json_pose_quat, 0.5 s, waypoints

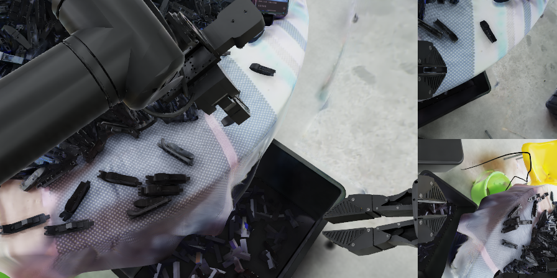R 376 -119 91, 11 66 -75, 98 -18 0, 19. L 590 6 61, 21 -39 -90, -88 -48 0, 10. Camera 225 63 650, 47 -1 -89, -1 -100 0
{"right": {"position": [0.376, -0.119, 0.091], "rotation": [0.230, -0.717, -0.599, -0.272], "gripper": 0.019}, "left": {"position": [0.590, 0.006, 0.061], "rotation": [0.115, 0.837, -0.499, 0.193], "gripper": 0.010}}

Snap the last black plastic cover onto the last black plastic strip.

{"left": {"position": [0.565, 0.160, 0.073], "rotation": [0.073, 0.806, -0.558, 0.184], "gripper": 0.000}}
